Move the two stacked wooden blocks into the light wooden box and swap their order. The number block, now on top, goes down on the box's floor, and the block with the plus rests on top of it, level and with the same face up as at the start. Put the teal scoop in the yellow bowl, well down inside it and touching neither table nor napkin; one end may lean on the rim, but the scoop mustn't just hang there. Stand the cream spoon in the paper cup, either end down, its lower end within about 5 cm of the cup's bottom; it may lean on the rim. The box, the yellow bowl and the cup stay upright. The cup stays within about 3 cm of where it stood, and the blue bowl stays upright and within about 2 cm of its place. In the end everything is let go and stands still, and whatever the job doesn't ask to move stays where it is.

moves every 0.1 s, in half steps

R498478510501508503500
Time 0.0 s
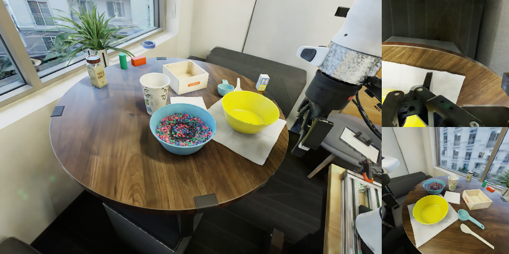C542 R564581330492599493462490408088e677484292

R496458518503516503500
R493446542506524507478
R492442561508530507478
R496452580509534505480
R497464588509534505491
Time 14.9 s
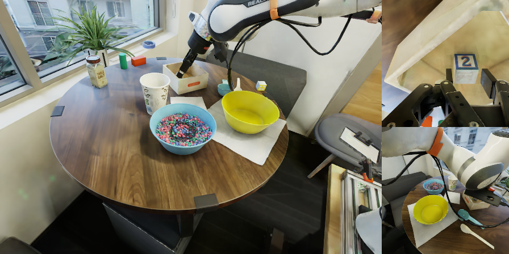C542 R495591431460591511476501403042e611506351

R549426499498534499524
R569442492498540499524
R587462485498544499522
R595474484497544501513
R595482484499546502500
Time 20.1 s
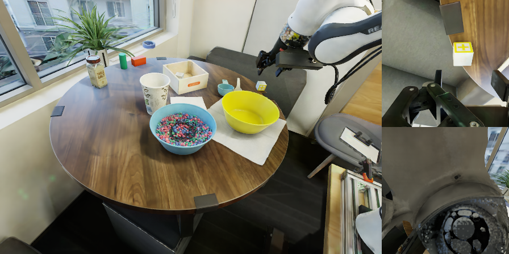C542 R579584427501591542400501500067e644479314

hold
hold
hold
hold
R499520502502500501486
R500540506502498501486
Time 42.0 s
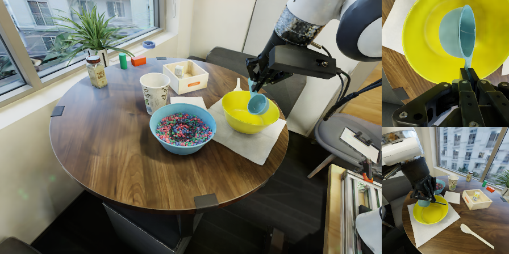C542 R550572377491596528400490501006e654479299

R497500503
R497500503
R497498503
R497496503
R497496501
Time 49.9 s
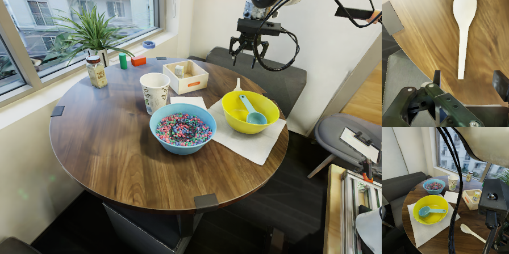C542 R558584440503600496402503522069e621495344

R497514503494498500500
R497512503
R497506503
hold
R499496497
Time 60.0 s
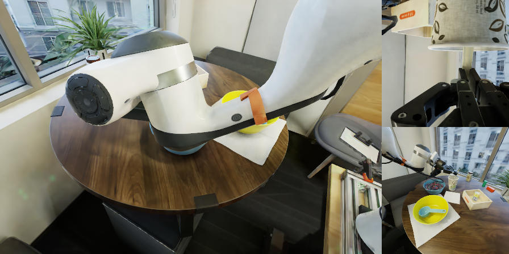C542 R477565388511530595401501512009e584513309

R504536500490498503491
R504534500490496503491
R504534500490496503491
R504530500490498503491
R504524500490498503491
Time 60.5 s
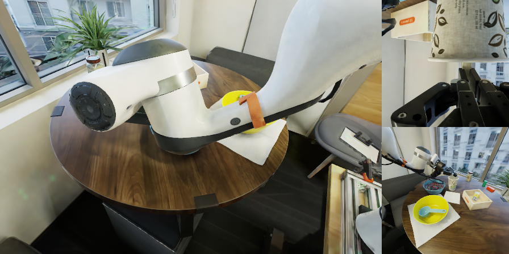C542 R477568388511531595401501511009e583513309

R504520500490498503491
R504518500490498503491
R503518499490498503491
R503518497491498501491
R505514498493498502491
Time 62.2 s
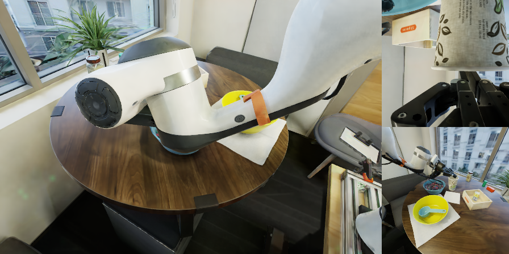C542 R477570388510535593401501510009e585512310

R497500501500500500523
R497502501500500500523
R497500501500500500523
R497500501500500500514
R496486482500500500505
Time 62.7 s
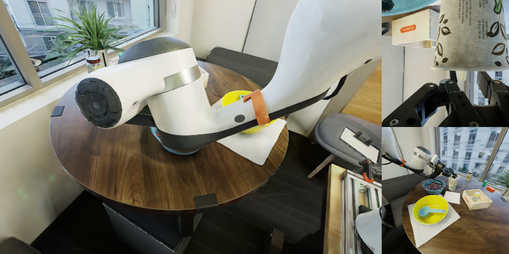C542 R477570388510535593401500510032e585512310

R493472461
R493462444500500500540
R494456436501500498540
R499458440501502498540
R503466456501504496540
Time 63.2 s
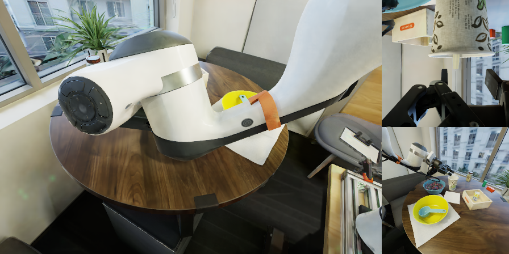C542 R475566379507535593400498508057e585510307

R506472466502504494535
R505476474502504494526
R505480476502504494516
R505480476500504494507
R505478476500504494500
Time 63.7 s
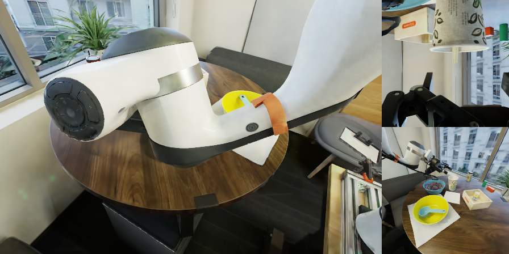C542 R475563375507535593400498509088e586510305

R505478476500504494500
R505478476500504494500
R505482481500504494500
R507484486500504494500
R508488490502502494500
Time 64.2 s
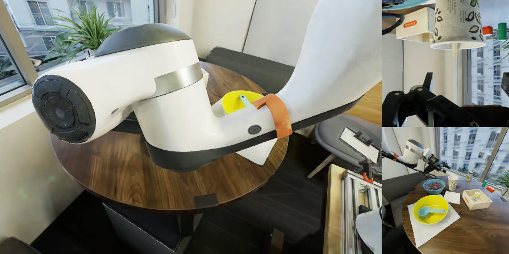C542 R474562372508535593400498509088e586510304

R507488492502502494500
R507488492502502494500
R507488494502502494500
R507490494502502494500
R503492497
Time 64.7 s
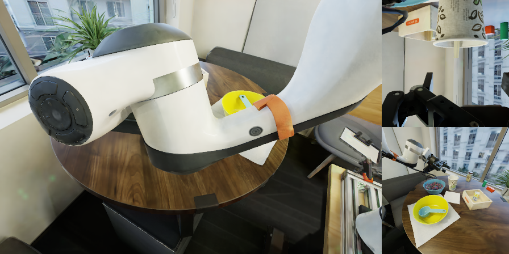C542 R475561371509534594400500510088e586510304

R501494498
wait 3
R499504502
R499504502
R499504502
R499504502
R499504502
R499504502
R499504502
hold
hold
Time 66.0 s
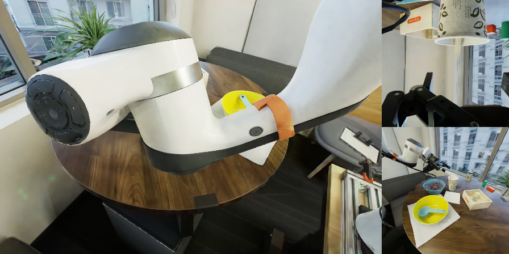C542 R476560371510534594401501510088e586510304

hold
hold
hold
hold
hold
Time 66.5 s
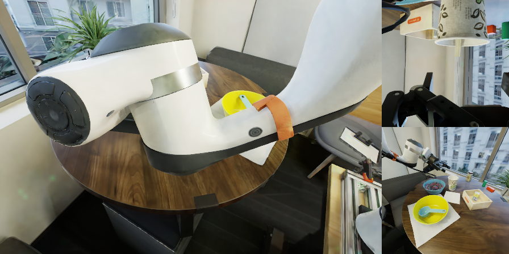C542 R476561371510534594401501510088e586510304

hold
hold
hold
hold
hold
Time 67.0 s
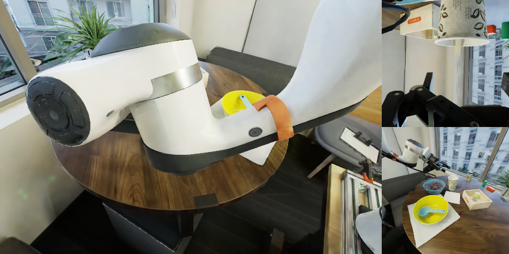C542 R476561371510534594401501510088e586510304

done
